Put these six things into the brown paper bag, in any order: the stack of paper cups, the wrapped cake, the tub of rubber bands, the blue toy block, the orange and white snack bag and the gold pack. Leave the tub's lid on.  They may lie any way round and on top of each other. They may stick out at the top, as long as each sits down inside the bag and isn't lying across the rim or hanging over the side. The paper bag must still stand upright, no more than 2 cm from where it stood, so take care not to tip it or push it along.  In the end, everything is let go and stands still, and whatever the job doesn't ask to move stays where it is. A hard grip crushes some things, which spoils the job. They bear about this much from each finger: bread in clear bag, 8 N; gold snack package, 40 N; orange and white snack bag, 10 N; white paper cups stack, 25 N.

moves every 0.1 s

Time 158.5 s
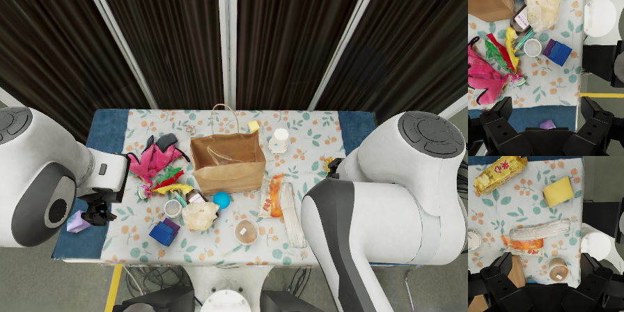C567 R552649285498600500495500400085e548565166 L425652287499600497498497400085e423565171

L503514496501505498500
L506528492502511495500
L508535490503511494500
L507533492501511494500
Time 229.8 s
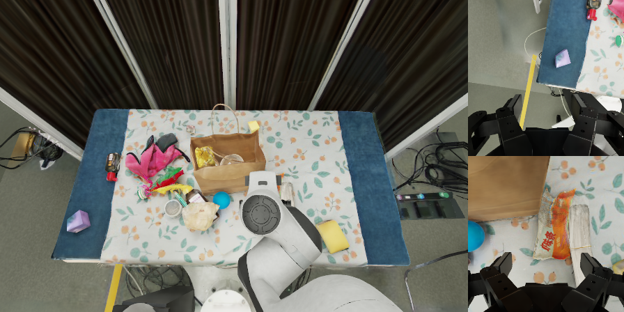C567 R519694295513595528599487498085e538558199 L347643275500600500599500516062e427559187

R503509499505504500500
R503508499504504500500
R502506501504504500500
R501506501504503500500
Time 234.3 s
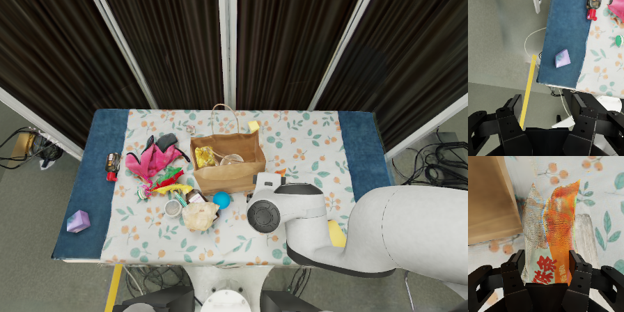C567 R526711304516592536598487488054e566566232 L347643275500600500599500516062e428560187

hold
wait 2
R499486495497503500500 L515503501500501500524
R499472491494507501500 L529506502500502500524
R498463488492508501500 L539509503500502501519
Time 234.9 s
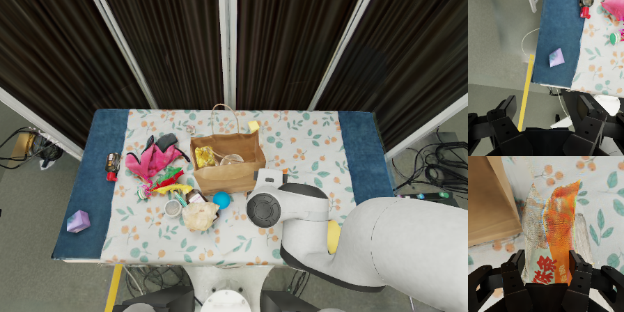C567 R525705303518593532598487483054e562562225 L355644275500600500599500514080e429560184

R499477489494507501500e530498476 L523505502501501501510
R500470489492508503500e570510480 L520508502
R501464491492508503500 L525510502500501499500
R496467486492509502500 L537514503500502500500
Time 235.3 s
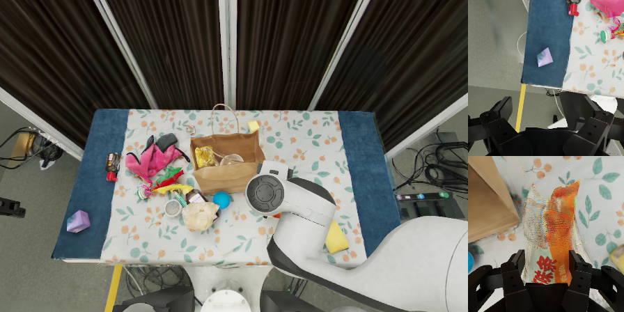C567 R525694298517597519596489473054e579565216 L365648276500600500599500512085e433562179

R497478493496506501500 L524508503
R499477494496505501500 L521508502501501500500
R499474490494507503500 L525510502
R498464488492509503500 L537514503500502500500
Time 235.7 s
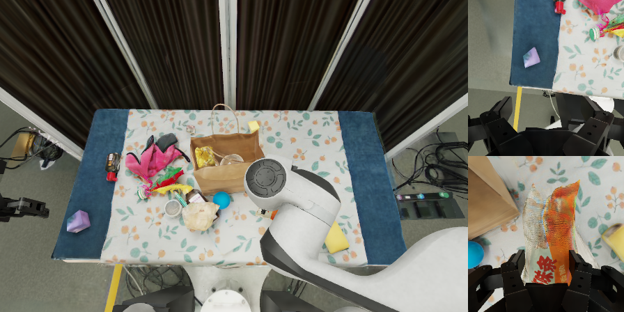C567 R524683294515598510593489464054e588568211 L376652277500600500599500510085e435564175

R500475494495506502500 L525509502
R499479493496506502500 L522508502500501500500
R496475490495508503500 L525510503
R498464489493509504500 L536514504500502499500
